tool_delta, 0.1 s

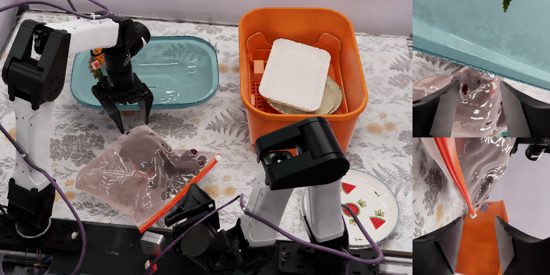R -31 1053 780, -49 16 86, -9 -99 13, 45. L -172 1076 1011, 2 100 -5, 87 1 50, 54. Camera 1145, 0 74 67, 100 0 0

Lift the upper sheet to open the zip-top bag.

R511494501504501500494 L500500500500500500499
